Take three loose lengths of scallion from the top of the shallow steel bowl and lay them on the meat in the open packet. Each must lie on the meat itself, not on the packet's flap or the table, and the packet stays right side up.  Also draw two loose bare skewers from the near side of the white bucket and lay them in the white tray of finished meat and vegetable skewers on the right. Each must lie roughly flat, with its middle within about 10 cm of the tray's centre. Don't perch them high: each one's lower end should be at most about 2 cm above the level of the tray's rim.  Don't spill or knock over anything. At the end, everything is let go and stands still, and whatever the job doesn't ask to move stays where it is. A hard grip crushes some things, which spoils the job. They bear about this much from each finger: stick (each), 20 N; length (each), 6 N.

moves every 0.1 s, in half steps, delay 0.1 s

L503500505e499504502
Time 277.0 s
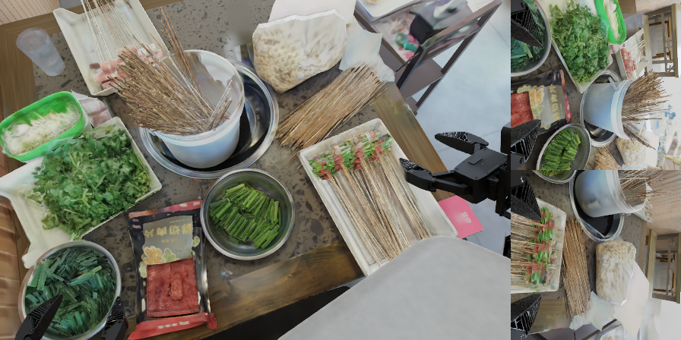C568 R575662328455558568584500554092e599654213 L428661259503555583600499496093e468626134

L507502517504500495500e495514509
L520502537508500488500e490526520
L529506555512500481500e484540531
L545504572515504477500e479550542
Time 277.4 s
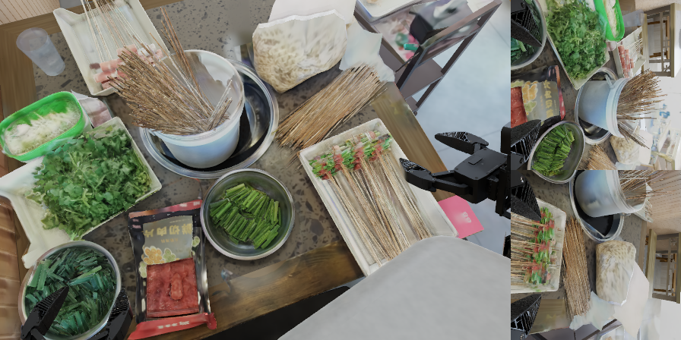C568 R575662328455558568584500554092e599654213 L431661264506552585600494497093e467630137

L560504587514506473500e473558555
L576500600516510469500e467564567
L594494610514514469500e463566581
L612492613511518470500e460564592
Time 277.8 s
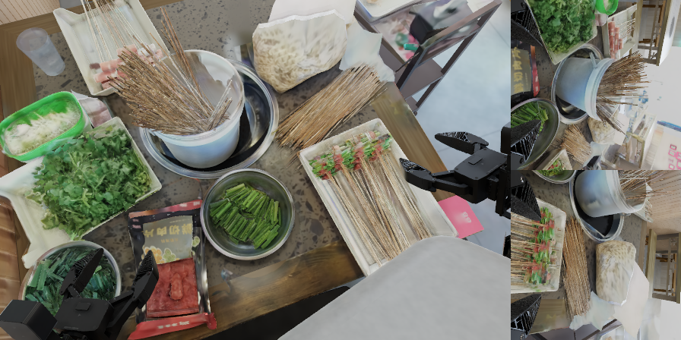C568 R575662328455558568584500554092e599654213 L443662282519541589597475491093e461641148

L631486612509524471500e456560606
L650486606504530474500e453552615
L660486594499536481500e448542624
L667490575495540488500e446530630
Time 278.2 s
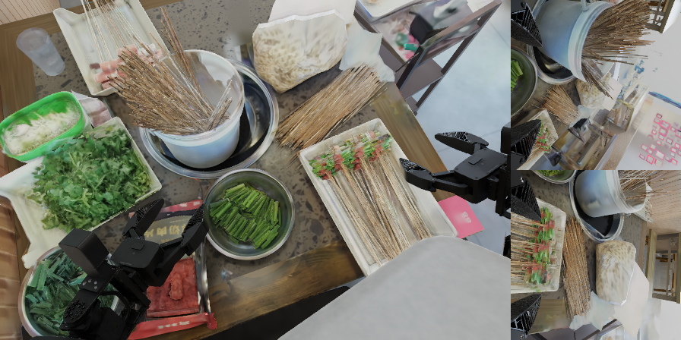C568 R575662328455558568584500554092e599654213 L470659303540532586587458475093e453651169

L665498556492542498500e446516632
L657510534489542507500e446500632
L640528515487542517500e446486630
L613546498484540526500e447474628
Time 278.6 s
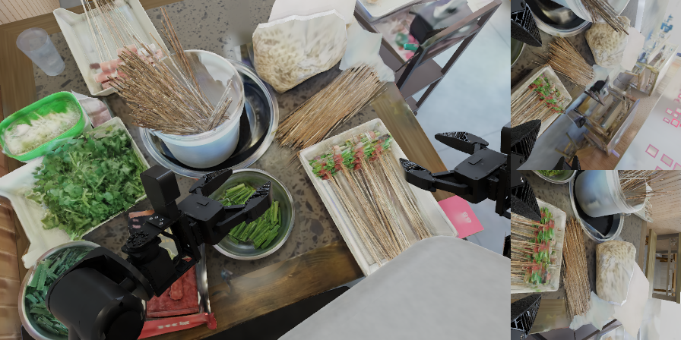C568 R575662328455558568584500554092e599654213 L501660312562537569577455455093e442654194

L581562487481536534500e449462622
L545574482484532541500e450450612
L508582480484528547500e453442601
L474584482483522549500e456436591
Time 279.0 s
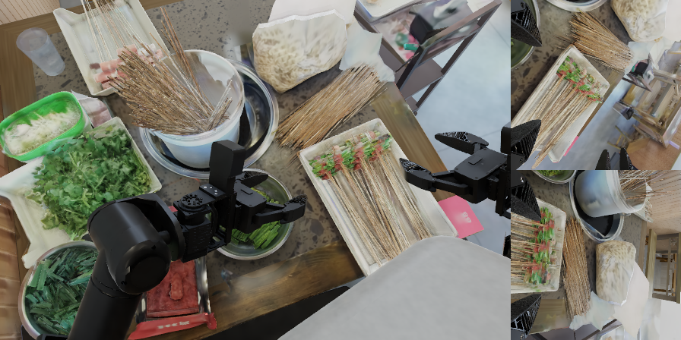C568 R575662328455558568584500554092e599654213 L515673310564560547574467442093e432646216

L443580487485516550500e460434578
L417576492487512550500e462432564
L401564495489508549500e465434554
L394550499491504545500e468438543
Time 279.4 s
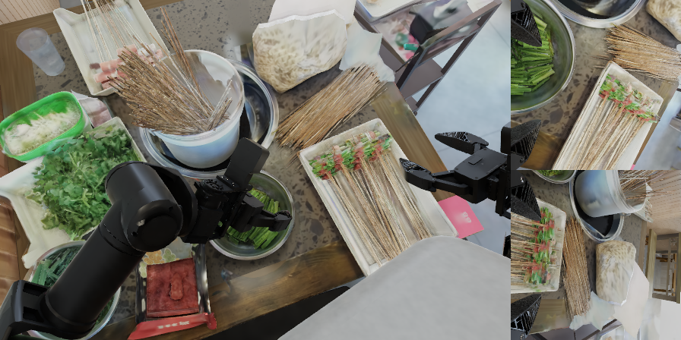C568 R575662328455558568584500554092e599654213 L507687307548581535575483436093e425635231

L393538501492502539500e473444534
L401526504494500534500e478450525
L413518503496500528500e482460520
L435510501496500520500e488470513
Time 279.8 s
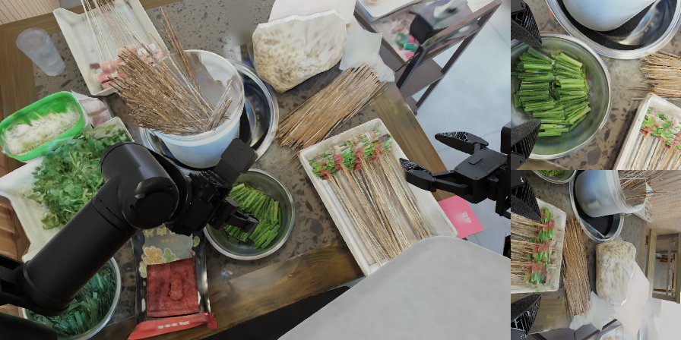C568 R575662328455558568584500554092e599654213 L485695307522593529576502436093e420624238

L460506501497498511500e493482508
L481502501498498506500e497492503
L494502500
hold
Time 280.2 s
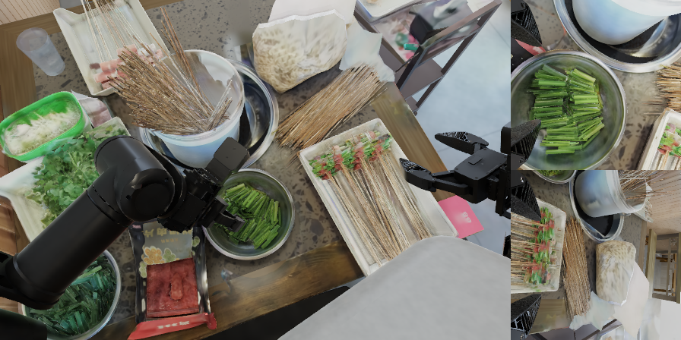C568 R575662328455558568584500554092e599654213 L478696307515595528577507436093e419620240

hold
hold
L498510499500502500460
L498518501500502500460
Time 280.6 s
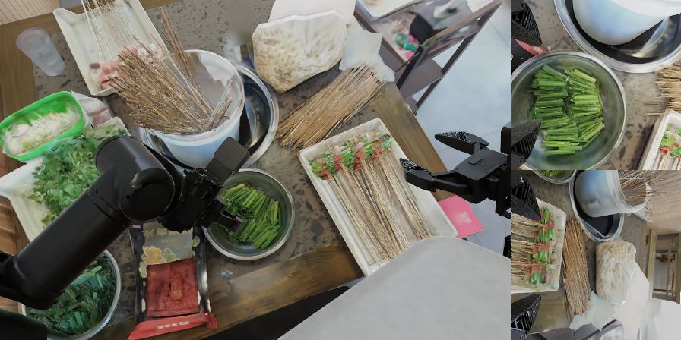C568 R575662328455558568584500554092e599654213 L478696307515595528577507436093e419620240

L500520500500502500460
L500522500500502500460e490478505
L498522499500500500460e489474507
L489524501499500502469
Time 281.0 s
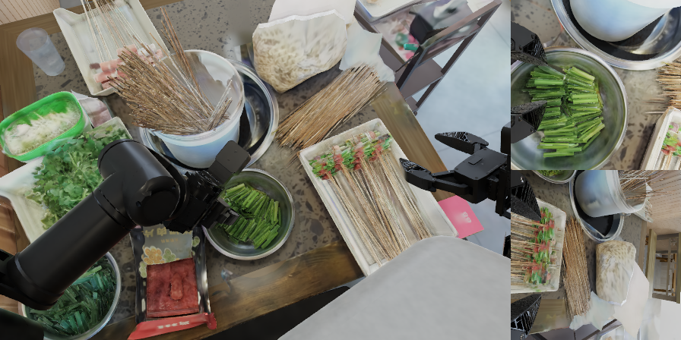C568 R575662328455558568584500554092e599654213 L478700308516595528576507435040e418619240

L494524500499502502483
L498524501500502500494
L502524499
L501528498
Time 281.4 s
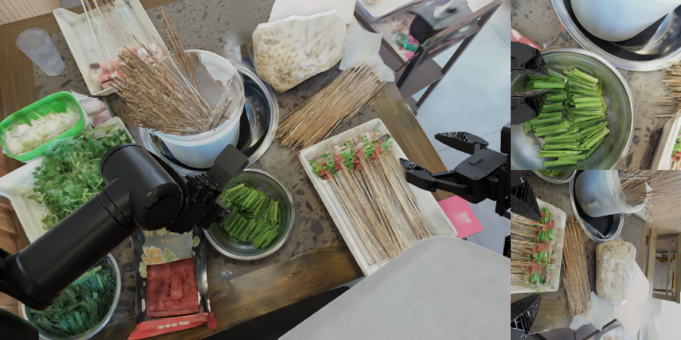C568 R575662328455558568584500554092e599654213 L477704308515595528575507434017e417618240

L501520496e501494504
L501518496e500492506
L496516501
L496518499
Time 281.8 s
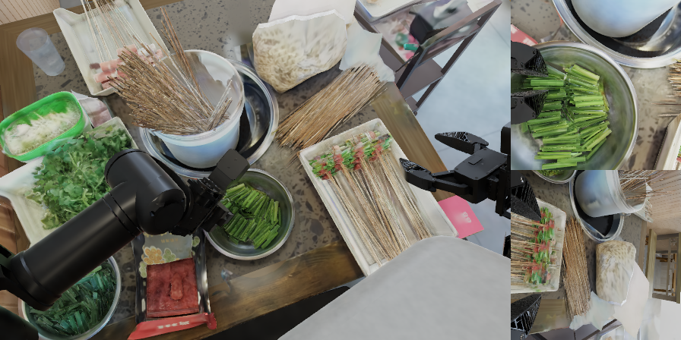C568 R575662328455558568584500554092e599654213 L478708308516595528575507434017e417618240

L500510500
L502510499
L502510501
L501514498
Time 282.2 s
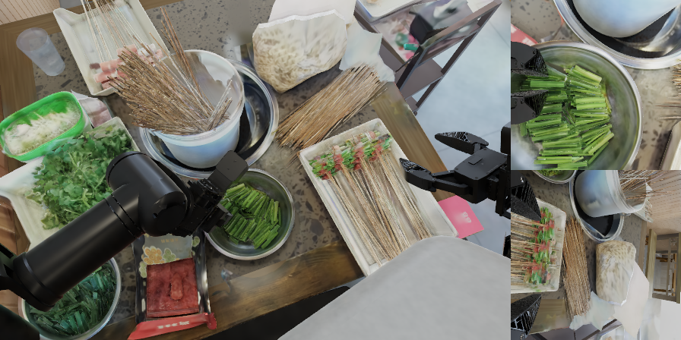C568 R575662328455558568584500554092e599654213 L477710308515595528575507434017e418618240

L501512498
L502512499
L502508499
L502506499
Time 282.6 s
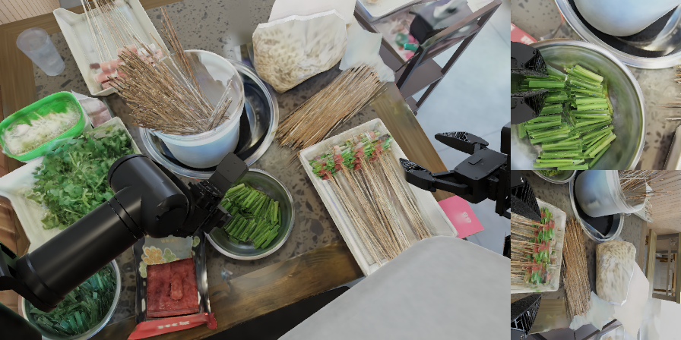C568 R575662328455558568584500554092e599654213 L477712308515595528575507434017e418619240

hold
hold
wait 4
L501500498500500500491
L501500498500500500491
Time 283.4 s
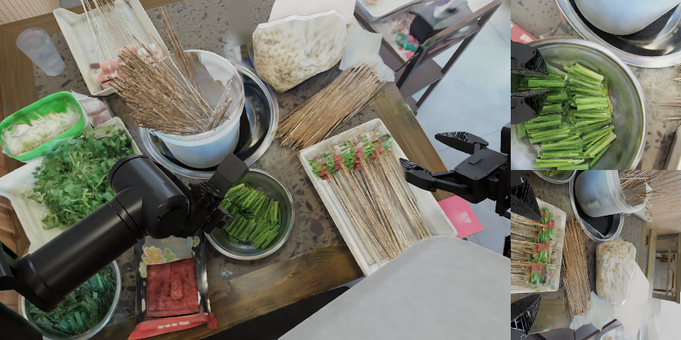C568 R575662328455558568584500554092e599654213 L477713308516595528575507434015e418619240

L500500500500500500494
hold
hold
hold
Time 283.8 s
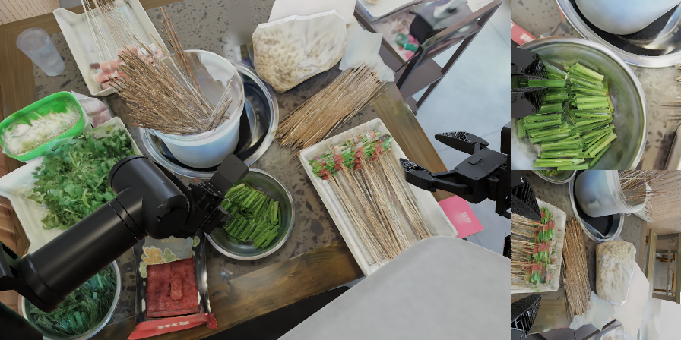C568 R575662328455558568584500554092e599654213 L477713308516595528575507434007e418619240

hold
L500486500
L500474500
L496454501500498500500
L492442500500496500500
L474428482502482501500
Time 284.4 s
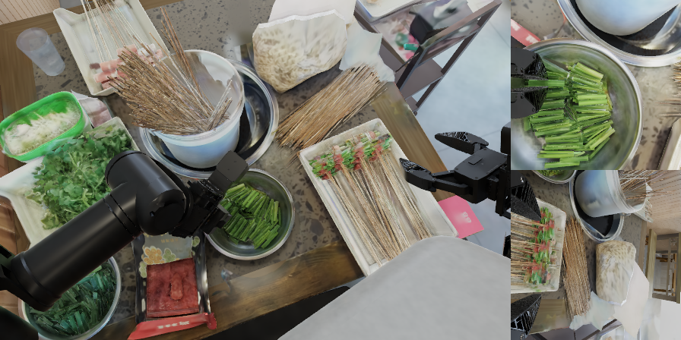C568 R575662328455558568584500554092e599654213 L477707306516595527575506435007e417617239

L458422465502470501500
L450424452500466500500
L450426452502464499500
L468456474502480499500
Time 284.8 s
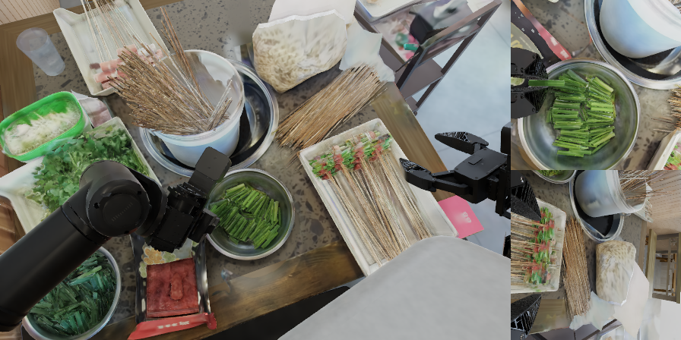C568 R575662328455558568584500554092e599654213 L470692299510595529587506451007e410614233

L486486492e486484490
hold
hold
hold
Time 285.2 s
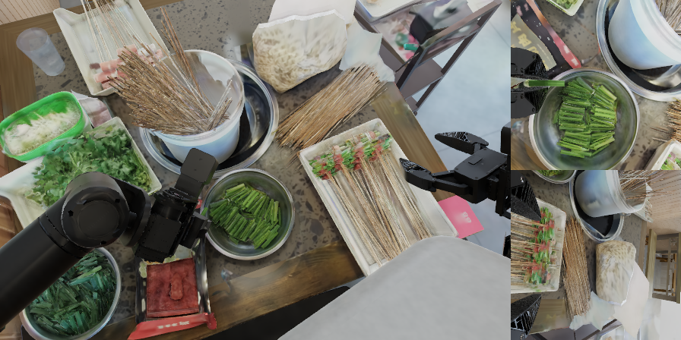C568 R575662328455558568584500554092e599654213 L468688296509595531590506456007e407612229

hold
L501500498e500502500
L506502495501498498500e502512492
L510506488500496494500e503522482
L514508481498494491500e502532471
L511510478501492490500e503540461
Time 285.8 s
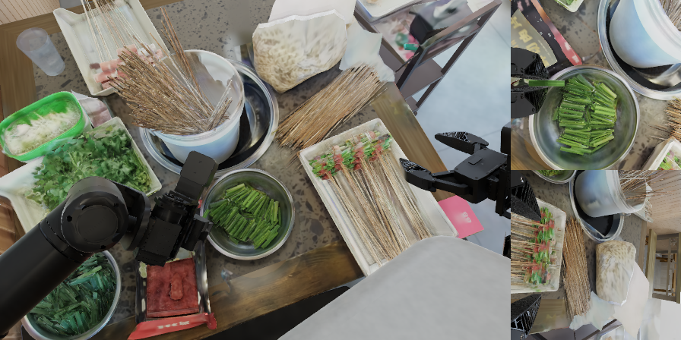C568 R575662328455558568584500554092e599654213 L469689295510595531591504458007e407615226

L506512475502490488500e505546449
L497514470501488490500e506546439
L485516466500486492500e506544433
L474518461500484494500e506540425
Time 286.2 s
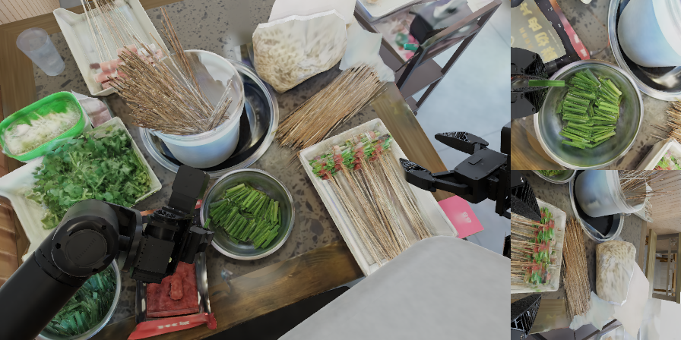C568 R575662328455558568584500554092e599654213 L469692290515593533593498465007e408623216

L459520456499480496500e506534418
L448520451498480499500e507526414
L436520448497480503500e507518414
L433520446496480505500e506510416
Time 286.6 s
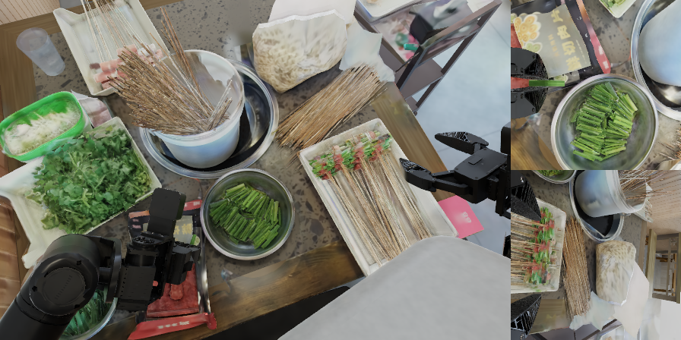C568 R575662328455558568584500554092e599654213 L462695283513593534597496475007e409629203

L429518443498482508500e505502420
L431514444497484510500e505496426
L438510448495486509500e504492439
L446508457495490509500e502490452
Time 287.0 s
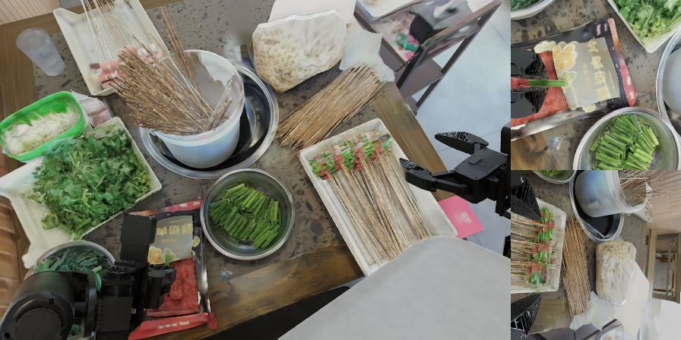C568 R575662328455558568584500554092e599654213 L448699271503594533599501488007e410630186

L458506466498492508500e503490463
L475502478498496506500e501494475
L491500489e501498490
hold
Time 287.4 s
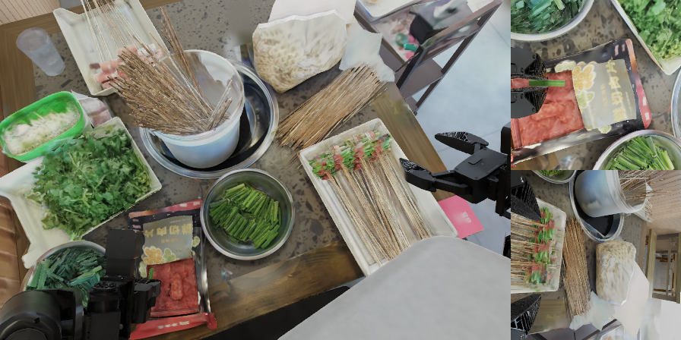C568 R575662328455558568584500554092e599654213 L441700265497595531600505493007e410629180

hold
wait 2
L500520500
L500534500
L505534497
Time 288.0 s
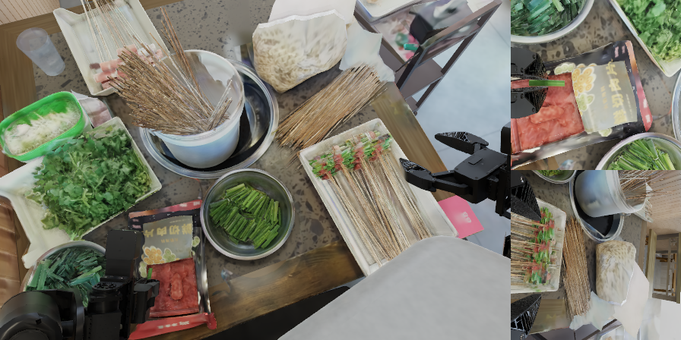C568 R575662328455558568584500554092e599654213 L440700265496595531600506493007e411629180

L505528497e492490498
L503526497e488484498
L499522496
L501518496
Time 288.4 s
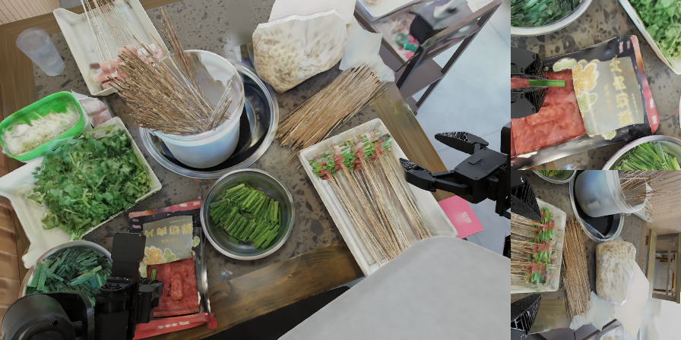C568 R575662328455558568584500554092e599654213 L440707265497595531600506493007e411629179

L501516498
L502512499
L502510499
L502510499e494494498
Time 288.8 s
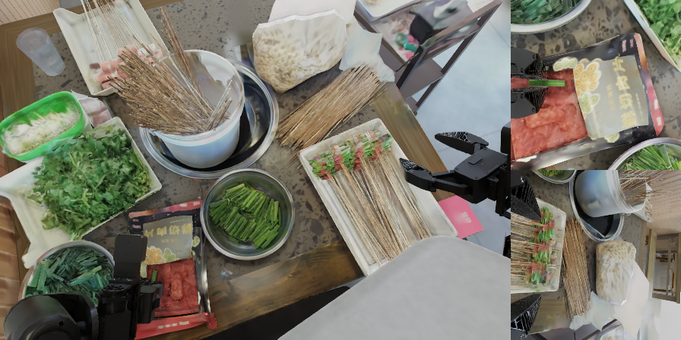C568 R575662328455558568584500554092e599654213 L440709265497595531600506492007e411629179

L502512499e494492498
L499514498
L500508500
hold
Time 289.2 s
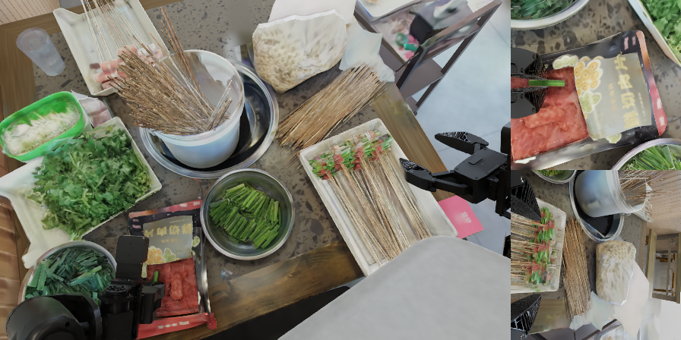C568 R575662328455558568584500554092e599654213 L440711265497595531600505492007e411629179

hold
hold
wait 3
L500502500500498500517
L500502500500500500517
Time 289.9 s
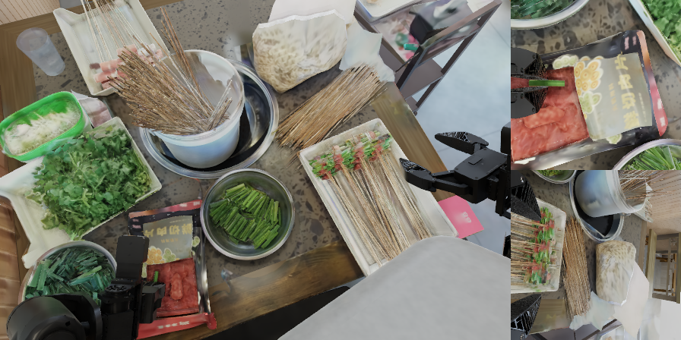C568 R575662328455558568584500554092e599654213 L440711265497595531600505493007e411629179

L501500498500500500514
L499500498500500500505
hold
hold
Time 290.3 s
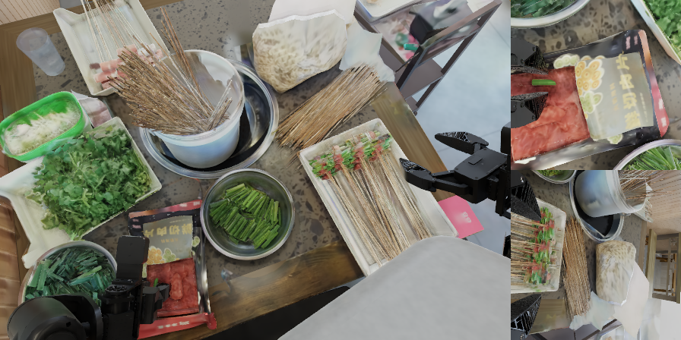C568 R575662328455558568584500554092e599654213 L440712264497595531600505493023e411629179

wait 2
L500488500
L500476500
L501458504500502500500
L504446507502504501500
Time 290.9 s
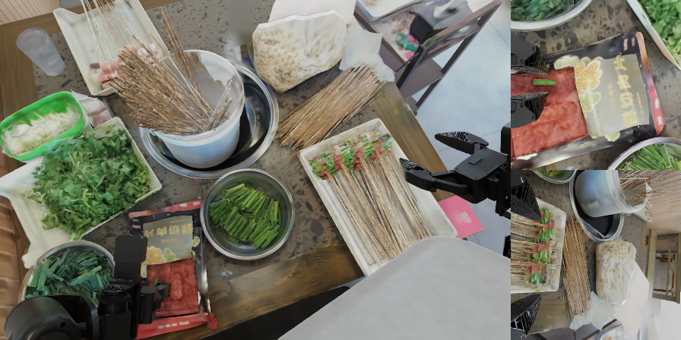C568 R575662328455558568584500554092e599654213 L441708264498595530600505493023e410628180

L520434529503518503500
L537430543501530504500
L548428556503536505500e476484595
L548432556503536503500e478478600
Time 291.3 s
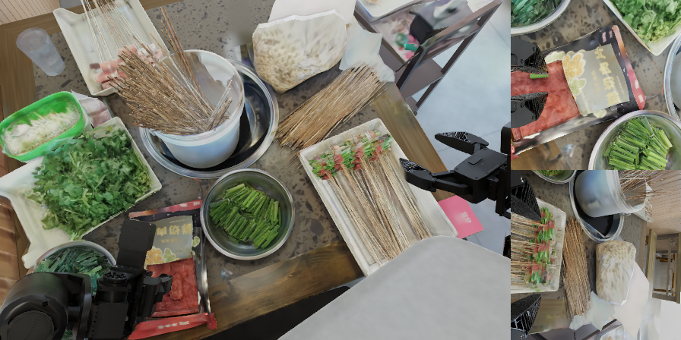C568 R575662328455558568584500554092e599654213 L447695270501595531598506479023e407626188

L526460533501522502500
L506488514501508502500
hold
hold
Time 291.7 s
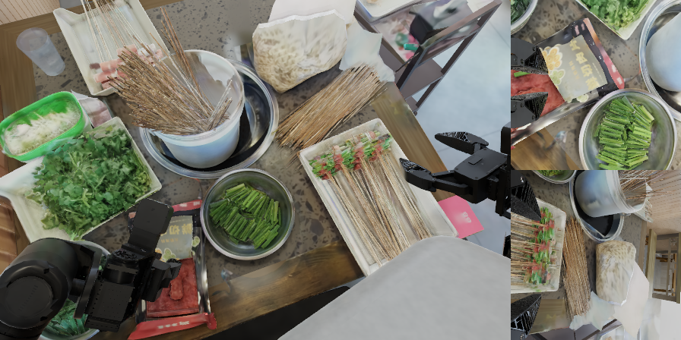C568 R575662328455558568584500554092e599654213 L451688275504595532594507467023e405623199

hold
L507506506e505506506
L524518526500500494500e513518525
L552536551499502489500e525532549
L580548574498506487500e540540577
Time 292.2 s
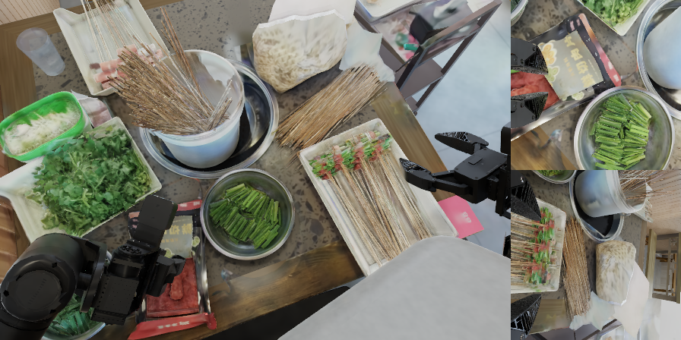C568 R575662328455558568584500554092e599654213 L454691279506595532594505466023e407626204

L605552588498514487500e553540602
L617552596498520491500e564528615
L622546595501524498500e571514626
L615538589503528505500e575496625
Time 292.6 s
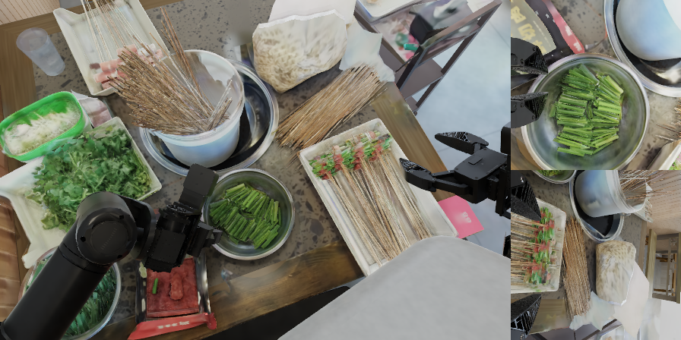C568 R575662328455558568584500554092e599654213 L471700294515594530591499459023e416632220

L599528582503530511500e576482617
L574520572504526516500e570472602
L550510557504520516500e556472577
L525506535503512511500e534480546
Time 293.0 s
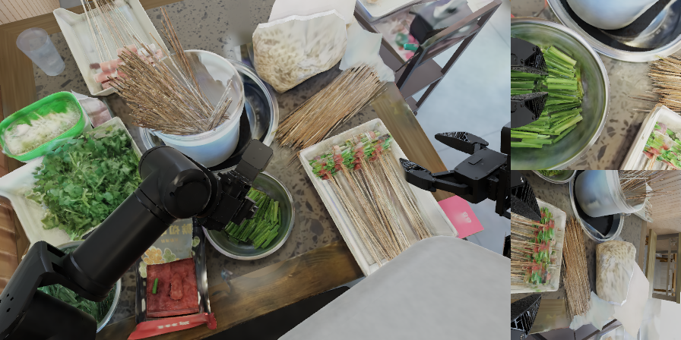C568 R575662328455558568584500554092e599654213 L491706311515594530582505443023e430630242

L508502515502506507500e513490519
hold
hold
hold
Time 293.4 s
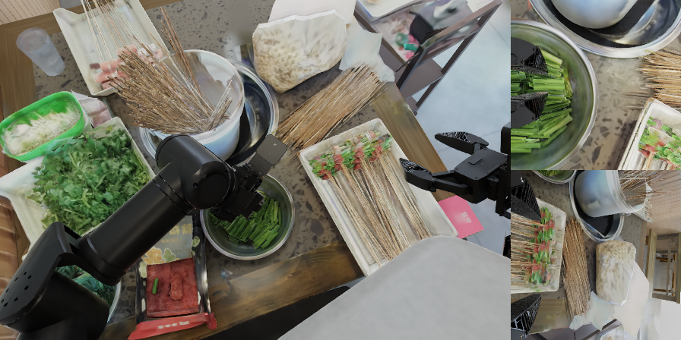C568 R575662328455558568584500554092e599654213 L494707315511595530578511438023e434627248

hold
L500512500
L500520500
L501524496
L501520496e492488506
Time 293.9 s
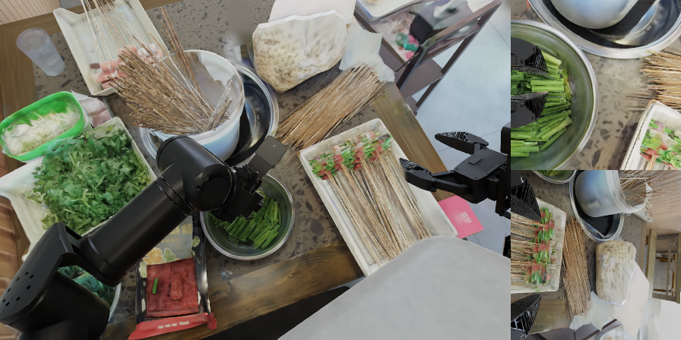C568 R575662328455558568584500554092e599654213 L494709316511594531578511438023e434627248

L501516496e491484508
L492512498
L495512496
L498512499
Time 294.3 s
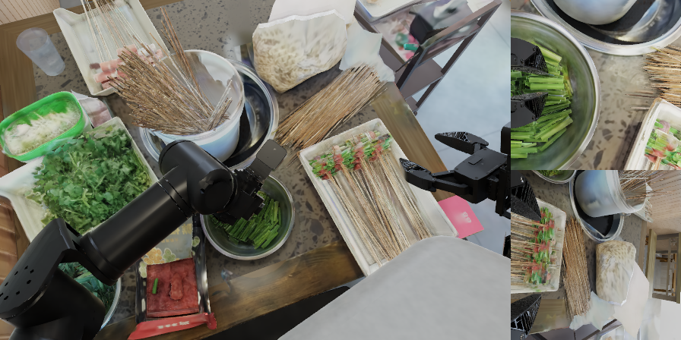C568 R575662328455558568584500554092e599654213 L494712316511595531578511438023e434626249

L499514498
L501512496
L501506496
Le497492503
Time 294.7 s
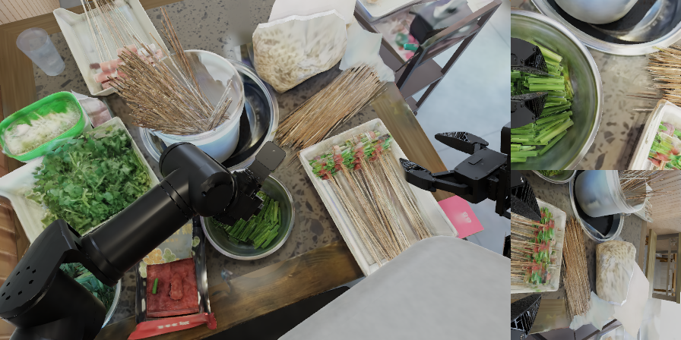C568 R575662328455558568584500554092e599654213 L494714316511595531578511438023e434626249

hold
hold
hold
hold
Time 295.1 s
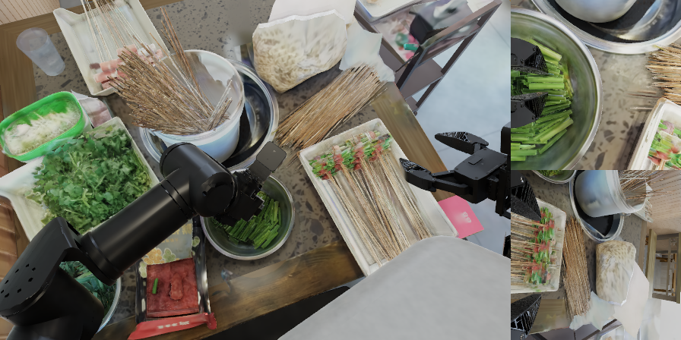C568 R575662328455558568584500554092e599654213 L494714316511595531578511438023e434625249

hold
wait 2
L500500500500502500488
L502500501500502500488
L502500501500500500490
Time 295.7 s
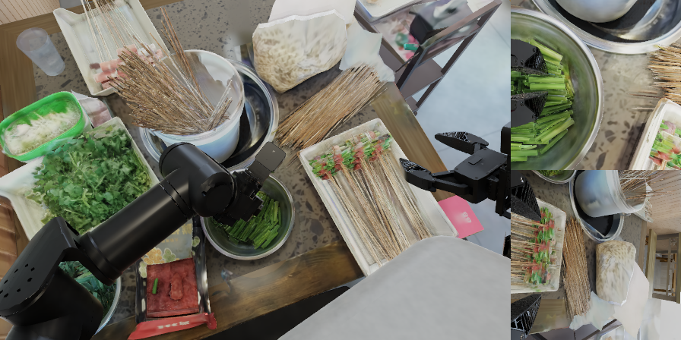C568 R575662328455558568584500554092e599654213 L494714315511595530578511438018e433625249

hold
hold
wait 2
L502488501
L500476500
